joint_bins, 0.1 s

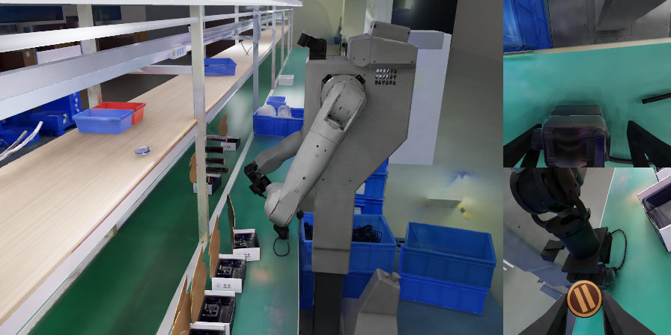R joints -4 -52 39 82 -34 -4 92, 309 -236 158, -46 86 -22, 76 26 -59, 28. L joints 28 18 -91 -91 -52 -13 77, 209 -105 22, -21 2 -98, 5 100 1, 69. Camera 101 1728 1019, 13 -93 -34, -99 -14 0

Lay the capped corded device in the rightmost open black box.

126 127 132 128 126 129 127 65 128 128 128 128 128 127 128 77
